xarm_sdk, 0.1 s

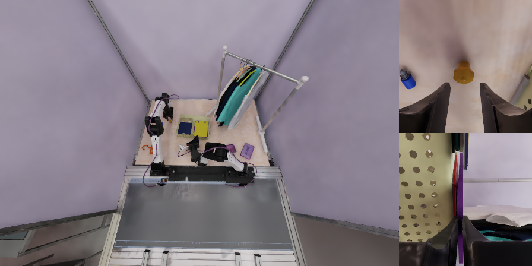R 266 39 90, 99 13 2, -2 1 100, 6. L 481 301 51, 15 0 -99, 0 -100 0, 36. Camera -164 -15 962, 47 3 -88, 1 -100 -3
right.set_servo_cartesian([265.8, 38.6, 90.0, 89.1, 0.8, 97.5])
right.set_gripper_position(53)
left.set_servo_cartesian([480.5, 301.1, 51.2, 180.0, -8.7, 0.1])
left.set_gripper_position(336)

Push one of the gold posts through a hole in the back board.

right.set_servo_cartesian([265.8, 38.6, 90.0, 89.1, 0.9, 97.5])
right.set_gripper_position(0)
left.set_servo_cartesian([483.7, 300.9, 50.1, 179.9, -9.8, -3.9])
left.set_gripper_position(331)
